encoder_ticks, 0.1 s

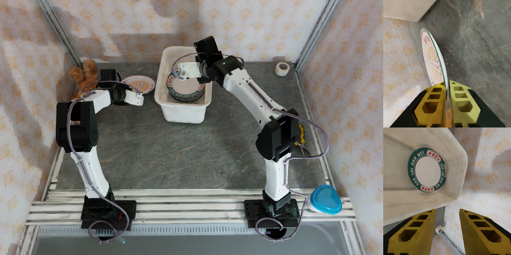R joints 32 114 115 -45 14 -75, 482 -48 270, 71 18 -68, 67 11 73, 39. L joints 4 116 76 -10 14 104, 512 277 73, 62 -22 -75, -73 19 -66, 5. Camera -170 -5 946, 50 0 -87, -1 -100 0
2407,3349,3359,1539,2202,1193,39,2098,3365,2908,1932,2205,3230,5

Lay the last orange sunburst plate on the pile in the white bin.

2385,3315,3283,1500,2186,1178,40,2105,3288,2941,1904,2195,3194,0
